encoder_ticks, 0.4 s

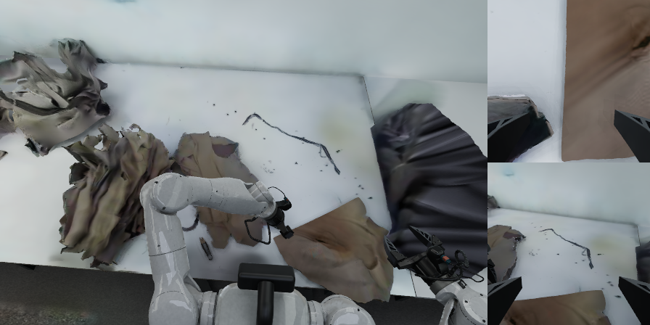R joints 23 59 4 -126 67 33 55, 257 -412 295, 89 38 -27, 39 -92 1, 89. L joints -29 -74 40 -105 -132 29 1, 353 -95 64, 1 -48 -88, -84 -48 25, 90. Camera -95 43 1141, 57 3 -82, 8 -100 1
2311,2724,2095,611,2810,2426,2676,89,1722,1209,2500,857,548,2375,2059,90

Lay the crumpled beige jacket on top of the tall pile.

2311,2724,2095,611,2810,2426,2676,89,1740,1170,2488,901,538,2382,2054,30
